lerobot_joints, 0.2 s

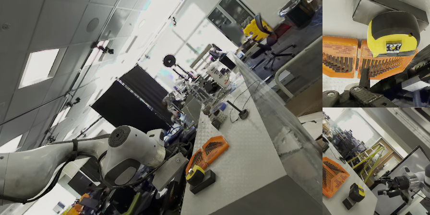R joints 41 -10 -30 -144 54 153 -91, 520 155 141, 34 51 -79, -83 56 1, 88. Camera 236 -531 408, 54 84 -7, 52 -40 -75
{"j1.pos": 40.9, "j2.pos": -10.3, "j3.pos": -29.5, "j4.pos": -144.3, "j5.pos": 53.8, "j6.pos": 153.0, "j7.pos": -91.2, "grip.pos": 100}

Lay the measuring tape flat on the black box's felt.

{"j1.pos": 36.9, "j2.pos": -14.7, "j3.pos": -26.3, "j4.pos": -142.4, "j5.pos": 38.4, "j6.pos": 149.9, "j7.pos": -76.1, "grip.pos": 100}
